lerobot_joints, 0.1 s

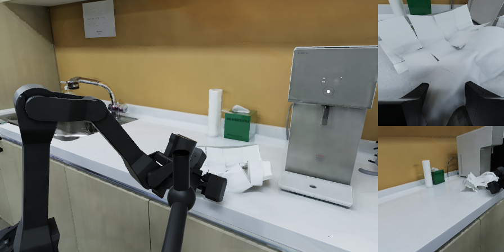R joints -21 100 42 30 -13 -8, 439 -124 14, 88 -9 -46, -10 -100 2, 36. Camera -128 -426 381, 81 51 -29, 54 -84 0
{"j1.pos": -20.7, "j2.pos": 99.9, "j3.pos": 42.1, "j4.pos": 29.7, "j5.pos": -13.1, "j6.pos": -7.9, "grip.pos": 42}

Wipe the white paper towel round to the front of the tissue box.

{"j1.pos": -19.4, "j2.pos": 102.1, "j3.pos": 44.5, "j4.pos": 29.0, "j5.pos": -13.4, "j6.pos": -7.8, "grip.pos": 42}
